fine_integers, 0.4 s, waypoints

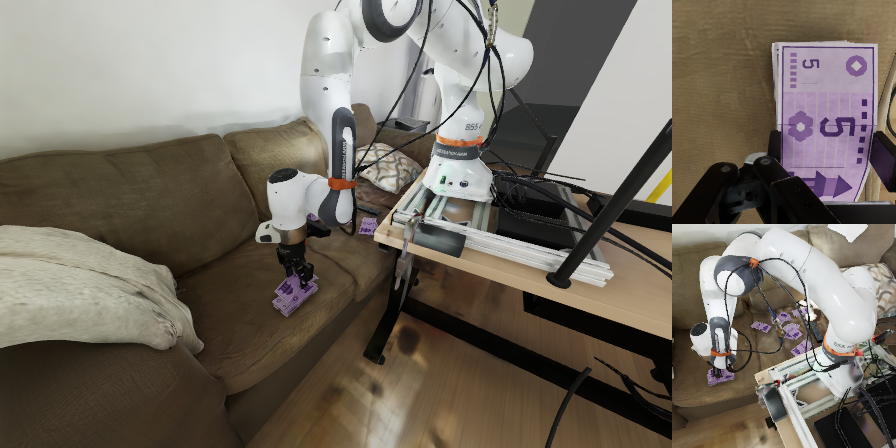R 292 457 239, 0 1 -100, -99 16 0, 62. Camera -76 812 779, 44 -70 -56, -85 -53 0
29232,45674,23935,-20257,23905,159,6192

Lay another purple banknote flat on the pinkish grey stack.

29422,46501,19735,-20643,23730,-59,2206
